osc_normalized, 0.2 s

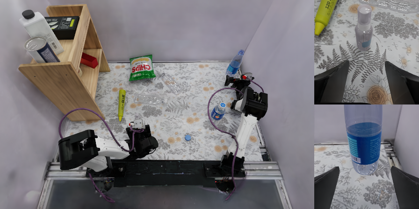R 577 -469 66, 99 -1 15, -1 -100 0, 89. L 217 136 55, 95 11 -30, 13 -99 5, 66. Camera -167 29 961, 51 1 -86, 0 -100 -1

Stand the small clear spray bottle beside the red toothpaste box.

[0.000, 0.000, 0.000, 0.000, 0.000, 0.000, -0.96, 0.001, -0.002, 0.000, -0.001, -0.004, -0.001, -0.44]
